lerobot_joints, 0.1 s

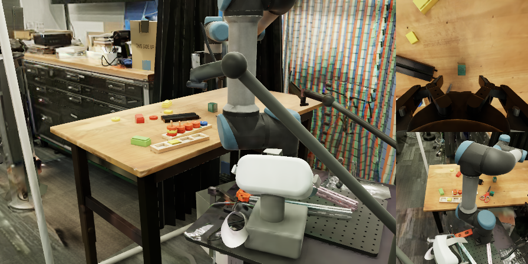R joints -225 -87 107 -110 -90 -31, 440 -250 109, -1 1 -100, -24 -97 -1, 85. Camera -432 1044 429, 56 -76 -32, -80 -59 0
{"j1.pos": -224.9, "j2.pos": -87.2, "j3.pos": 107.2, "j4.pos": -109.7, "j5.pos": -90.0, "j6.pos": -31.2, "grip.pos": 99}

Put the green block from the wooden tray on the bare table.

{"j1.pos": -225.0, "j2.pos": -87.5, "j3.pos": 106.6, "j4.pos": -108.8, "j5.pos": -89.9, "j6.pos": -31.4, "grip.pos": 99}
